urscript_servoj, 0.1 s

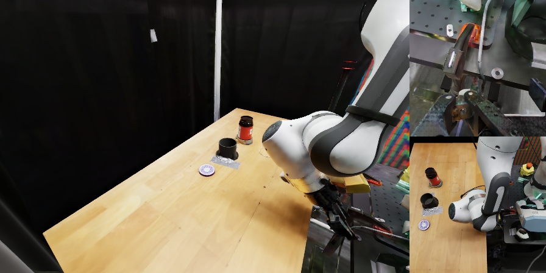R joints 24 28 9 -134 9 119 9, 220 207 21, -68 -20 -71, -28 96 1, 64. Camera 347 663 460, 55 -67 -50, -77 -64 0
servoj([0.4107, 0.4868, 0.1650, -2.3444, 0.1584, 2.0724, 0.1500])
rq_move(68)

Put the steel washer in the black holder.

servoj([0.4150, 0.4867, 0.1656, -2.3576, 0.1584, 2.0800, 0.1567])
rq_move(156)
